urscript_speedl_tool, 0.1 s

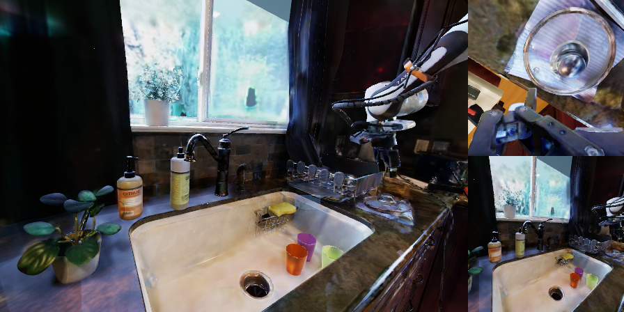R 614 175 705, 25 96 -10, 30 2 95, 88. Camera 324, 1 20 98, 100 -7 0

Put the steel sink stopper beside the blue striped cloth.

speedl(in_tool([0.001, -0.002, 0.005, 0.02, 0.02, 0.01]), a=5)
rq_move(0)
